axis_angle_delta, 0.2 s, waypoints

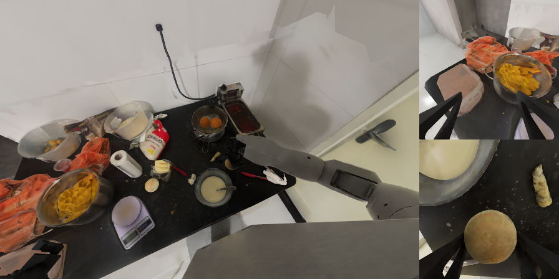R 428 -200 89, -5 1 -100, 100 0 -5, 71. L 292 588 285, 64 64 -42, 71 -71 0, 89. Base. Head -20 58. Camera 178 36 834, 51 -19 -84, -34 -94 0

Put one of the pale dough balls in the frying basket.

right position: 0.9 -0.3 6.0; rotation: -0.28 -0.94 -0.17 2.6; gripper: 6.9
left position: 0.0 0.0 -0.1; rotation: 0.82 -0.55 -0.13 0.3
base: 0.0 0.0 0.0
head: 0.0 0.1
